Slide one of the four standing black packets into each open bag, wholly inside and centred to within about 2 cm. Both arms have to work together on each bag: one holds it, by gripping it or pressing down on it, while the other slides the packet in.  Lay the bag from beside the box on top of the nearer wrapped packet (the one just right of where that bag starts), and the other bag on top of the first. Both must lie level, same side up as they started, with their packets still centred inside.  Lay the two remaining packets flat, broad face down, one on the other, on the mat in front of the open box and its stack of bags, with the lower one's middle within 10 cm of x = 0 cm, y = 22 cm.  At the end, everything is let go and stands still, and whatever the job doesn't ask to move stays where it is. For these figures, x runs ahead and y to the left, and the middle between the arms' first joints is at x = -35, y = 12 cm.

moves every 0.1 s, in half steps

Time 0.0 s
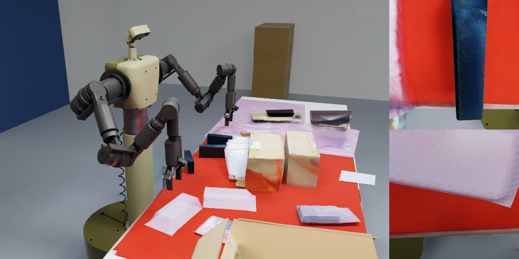C521 R479693588499600499464499407079e432657581 L552696787497600500468499405080e520661816

R507502506499498498500 L490502484500506500480
R516502513 L480502469500510500480
R524504525499496492500 L459504440499522498487
R533506533498494488500e494498496 L441506419497530499500e497506475
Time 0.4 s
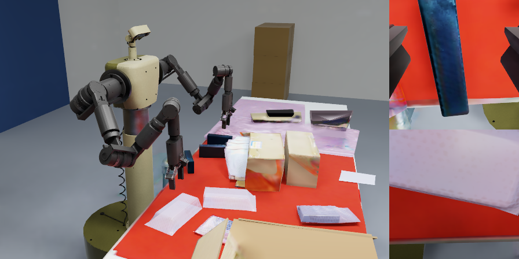C521 R481694591502600498466499406079e432657582 L547696781498600501460500408055e519663813

R544512544497492486500e497498497 L431508406498534501500e502500471
R553514551496488482500 L428508403500540500500
R557514558498488482500 L426508397499540498500
R556514560498488482500 L426508397497538499500
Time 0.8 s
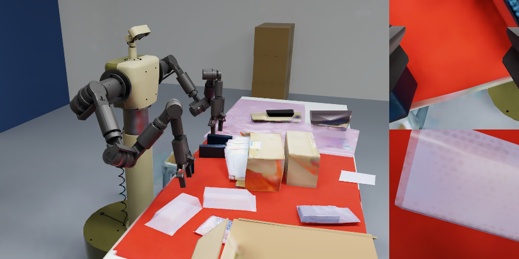C521 R493698603515599496474500403079e433660585 L530699757499600501433500426057e517663801

R555514557498488482500 L426508397497538499500e506480451
R552514555498490482500e504508516 L427508399499538498500e510472452
R546512549496492484500e504504511 L428506401500538500500
R543510542497490486500 L426506397498536501500
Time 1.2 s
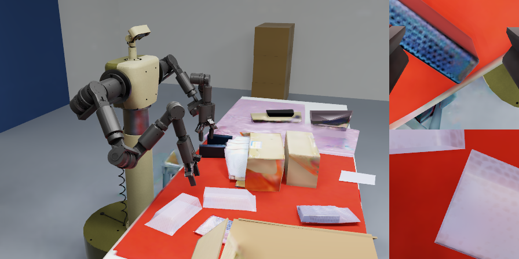C521 R502701613526596495481500402079e433662589 L516701738499600501417500445057e517660789

R537508538498492488500 L427506399497536499500
R531506533498494490500 L428506401499538498500
R527504526499496492500 L435504411499534498500
R522502520500496494500 L441504419498528501500
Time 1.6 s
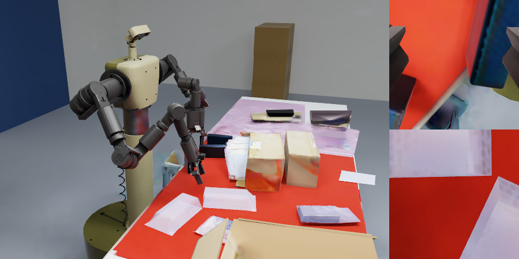C521 R509703620534594495485500401079e434664593 L501702718500600501405500470057e511656773

R516500515e504490492 L453504436498522501500
R510498511499500496500e504488488 L462502448499518498500
R508496504 L474500463500512500500
R504496501 L483500476498508501500
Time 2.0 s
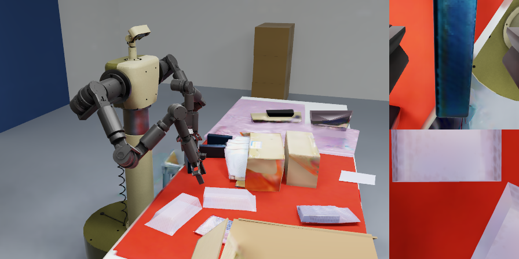C521 R510704623535593495487499401079e434663592 L492703706501600500401501484057e507652764

R502496499 L492500490e486504492
R503498501 L497498497
R504498501
R504496501
